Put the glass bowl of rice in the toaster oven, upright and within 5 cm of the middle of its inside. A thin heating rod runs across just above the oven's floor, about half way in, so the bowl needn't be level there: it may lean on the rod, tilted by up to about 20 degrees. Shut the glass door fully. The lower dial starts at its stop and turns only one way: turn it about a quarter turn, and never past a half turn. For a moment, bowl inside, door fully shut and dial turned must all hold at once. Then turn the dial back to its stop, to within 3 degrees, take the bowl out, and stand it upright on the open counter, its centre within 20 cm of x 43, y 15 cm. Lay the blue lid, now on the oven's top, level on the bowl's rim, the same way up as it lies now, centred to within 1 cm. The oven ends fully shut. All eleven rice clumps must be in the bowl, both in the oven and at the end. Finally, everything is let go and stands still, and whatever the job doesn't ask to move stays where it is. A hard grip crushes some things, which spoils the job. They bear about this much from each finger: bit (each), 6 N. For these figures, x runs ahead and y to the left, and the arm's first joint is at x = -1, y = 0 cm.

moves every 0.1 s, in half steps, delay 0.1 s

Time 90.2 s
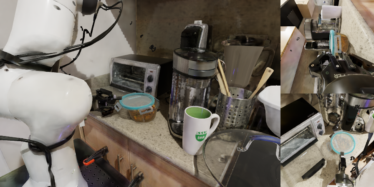C523 R476582418600500507500600501035e444473383

R451490488498504499466
R474492489499506497466
R491494488499506497469
R498496487499506497478
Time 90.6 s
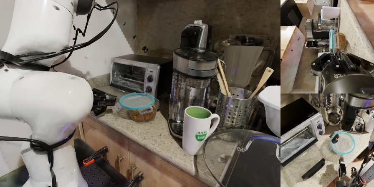C523 R470581418600500508500600501018e441473383

R500496487499506497487
R500496487499506497500
R499498491
R498500493
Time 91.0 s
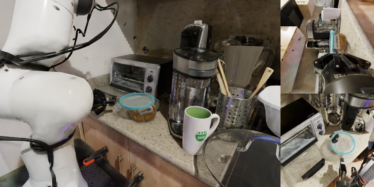C523 R470580417600499507501600501000e441473383

R499502496
hold
hold
hold
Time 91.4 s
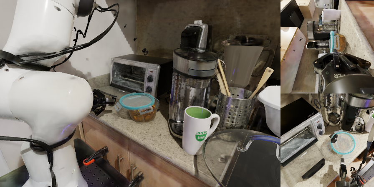C523 R470580416600499505501600500000e442474384

hold
R515498501
R531498503
R543498505
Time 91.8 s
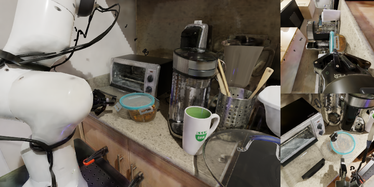C523 R471580416600499504501600501000e443474384

R547498506
R546498508
R534500506499494502500
R530500507499492502500
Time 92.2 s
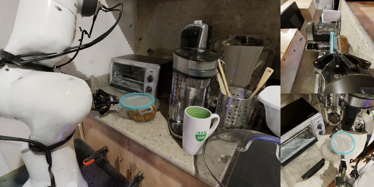C523 R476580416600498502501600501000e445474384

R528500506499492502500
R530498507499492502500
R531498507499492502500
R531496507499492504500
